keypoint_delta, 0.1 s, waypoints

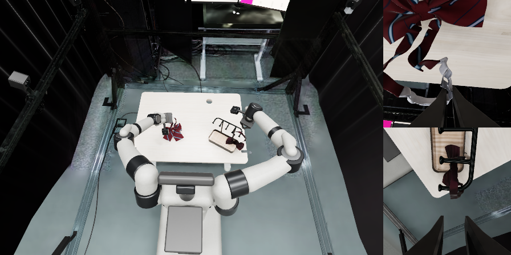R 300 1008 620, -7 100 4, 54 0 84, 22. L -175 1174 790, 7 81 58, -100 10 -1, 6. Camera 1287, 0 85 52, 100 0 0

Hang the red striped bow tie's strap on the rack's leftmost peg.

R499499501499501495504501503 L520471494534479523521480517
